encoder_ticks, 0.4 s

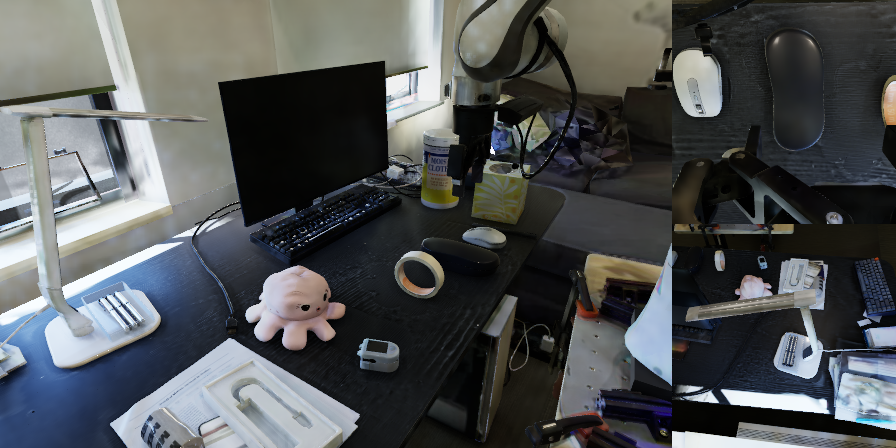R joints -8 -11 -18 -154 -4 142 -15, 362 -170 184, -2 1 -100, 10 99 1, 88. Camera 155 610 496, 50 -74 -44, -84 -54 -5
1960,1927,1840,296,1998,3667,1877,88

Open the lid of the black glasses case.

1958,1951,1825,279,2004,3726,1846,88
